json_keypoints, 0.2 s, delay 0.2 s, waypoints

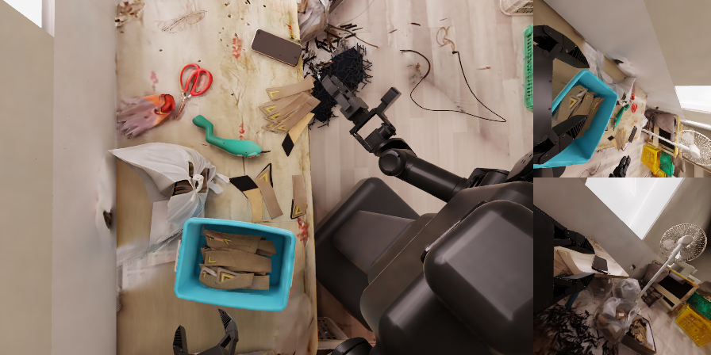R 443 -256 72, 97 -14 -18, -23 -53 -82, 42. L 256 440 293, 74 -30 -59, -38 -93 0, 94. Camera 338 124 1190, 3 -3 -100, -72 -70 0
{"right": {"points": [326.2, -239.1, 93.6, 450.1, -239.9, 97.8, 436.0, -272.7, 46.8]}, "left": {"points": [166.7, 476.2, 364.1, 234.4, 386.8, 292.7, 277.7, 492.7, 292.8]}}

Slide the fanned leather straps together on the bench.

{"right": {"points": [330.3, -217.9, 81.2, 451.3, -242.4, 91.9, 437.2, -259.7, 34.4]}}
